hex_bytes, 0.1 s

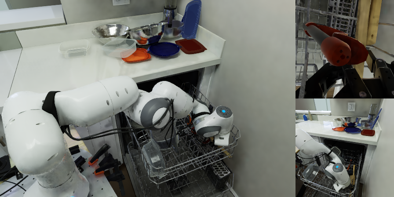R 397 916 672, 19 96 18, 82 -26 51, 33. Camera 547, -1 64 77, 100 1 0

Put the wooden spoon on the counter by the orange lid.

8008008007F98047FE9ED
